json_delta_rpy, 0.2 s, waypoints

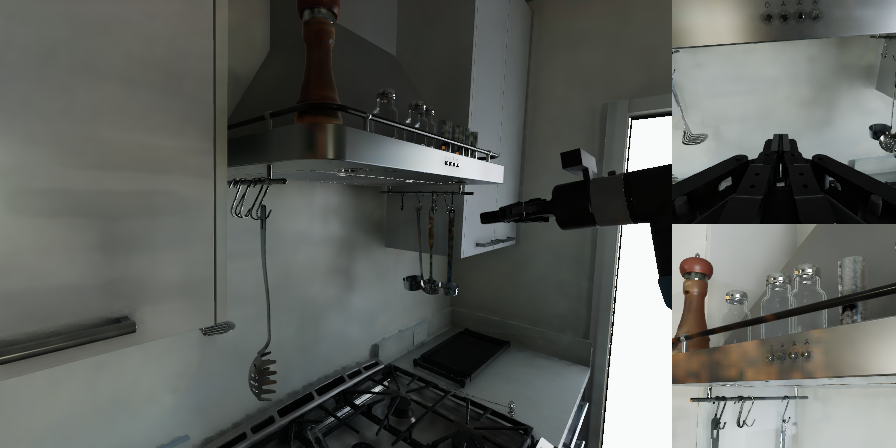R 479 27 670, 98 -7 -20, -8 -99 -7, 1. Camera 259 664 701, 70 -71 -8, -71 -71 2

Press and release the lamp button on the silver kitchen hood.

{"arm": {"position": {"x": 21.3, "y": 2.8, "z": 47.3}, "rotation": {"roll": -4.2, "pitch": -10.0, "yaw": 4.3}}}
